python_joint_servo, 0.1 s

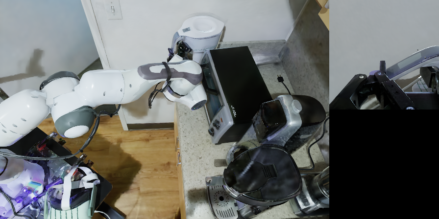R joints -35 62 4 -59 92 98 4, 813 -219 191, 65 76 3, 44 -41 80, 55. Camera 96 -637 937, 45 29 -84, 55 -84 0
arm.servo_j([-0.616, 1.080, 0.076, -1.026, 1.599, 1.712, 0.072])
arm.gripper.move(0.055)

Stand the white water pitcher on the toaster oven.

arm.servo_j([-0.613, 1.037, 0.075, -1.044, 1.596, 1.716, 0.097])
